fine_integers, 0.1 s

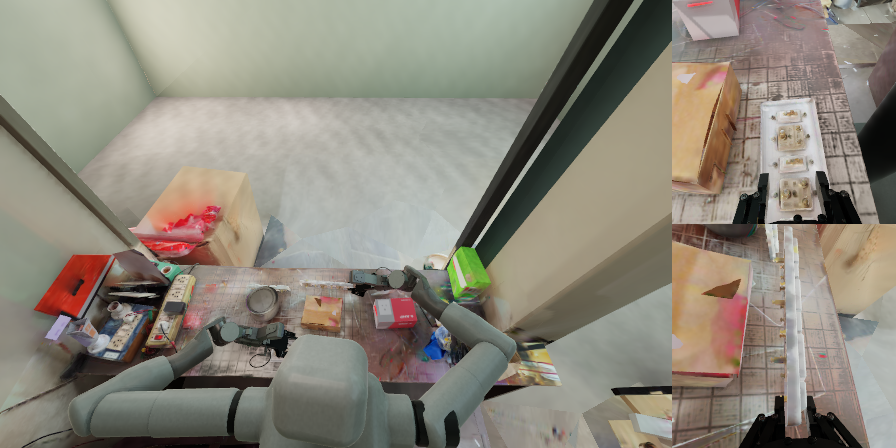R 471 -61 76, 22 70 -68, 96 -5 27, 18. L 227 138 63, 2 -80 -61, -100 -1 -2, 44. Camera -52 -32 1102, 64 4 -76, 5 -100 -1
47127,-6058,7627,-17786,-18977,-10224,1791,22674,13769,6260,16764,-16775,8512,4384

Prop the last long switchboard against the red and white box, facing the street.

46925,-5795,7009,-17885,-18686,-10019,280,22538,13879,5631,17170,-16269,8329,4346
